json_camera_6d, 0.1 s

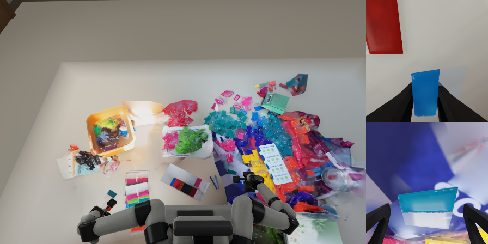R 430 422 1443, 2 56 83, 8 -83 55, 84. L -475 605 1343, 1 55 84, 87 41 -28, 26. Camera 1465, -2 -55 -83
{"right": {"position": [0.430, 0.422, 1.443], "rotation": [-0.997, -0.053, 0.056, 0.075, -0.829, 0.554], "gripper": 0.084}, "left": {"position": [-0.475, 0.605, 1.343], "rotation": [0.500, -0.729, 0.467, 0.866, 0.412, -0.284], "gripper": 0.026}}

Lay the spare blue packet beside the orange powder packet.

{"right": {"position": [0.429, 0.426, 1.451], "rotation": [-0.997, -0.055, 0.049, 0.073, -0.832, 0.549], "gripper": 0.085}, "left": {"position": [-0.475, 0.607, 1.347], "rotation": [0.497, -0.731, 0.467, 0.867, 0.405, -0.290], "gripper": 0.023}}
